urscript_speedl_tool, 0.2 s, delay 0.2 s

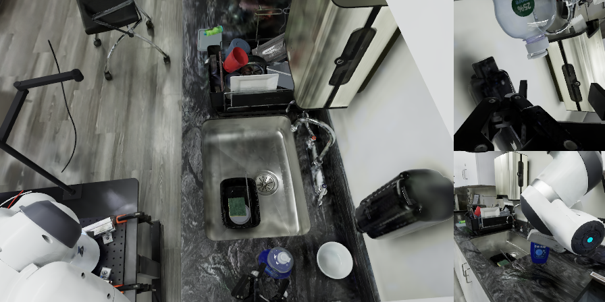R 114 782 52, 52 2 85, -79 -37 49, 68. Camera 1085, -1 89 45, 100 1 0

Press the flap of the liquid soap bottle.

speedl(in_tool([-0.004, -0.001, -0.028, -0.01, 0.00, 0.01]), a=5)
rq_move(0)
